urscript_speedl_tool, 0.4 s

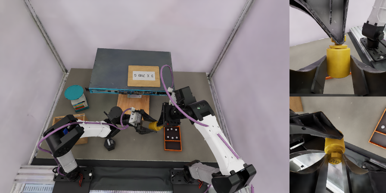R 97 708 332, -52 81 27, 85 51 14, 27. L 70 744 335, 97 -12 -20, -18 15 -97, 46. Camera 964, 2 82 57, 100 -3 0

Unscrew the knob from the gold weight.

speedl(in_tool([-0.002, -0.008, -0.001, 0.00, 0.00, -1.23]), a=5) # right
rq_move(255) # right
speedl(in_tool([0.001, 0.000, 0.000, 0.00, 0.00, 0.00]), a=5) # left
rq_move(255) # left
